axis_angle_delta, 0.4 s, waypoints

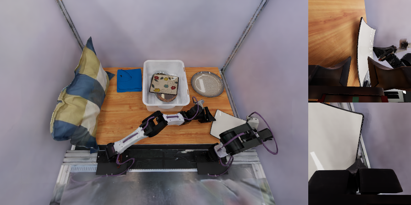R 135 -568 24, 60 -37 -71, -27 -93 25, 0. L 245 -362 31, 21 -92 -33, -20 -37 91, 43. Camera -168 54 963, 51 -1 -86, 0 -100 1

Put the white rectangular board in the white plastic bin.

right position: 2.3 4.1 -0.3; rotation: 0.85 -0.52 0.12 9.6
left position: 0.2 0.0 -0.5; rotation: 0.53 -0.37 0.76 1.0; gripper: 4.4
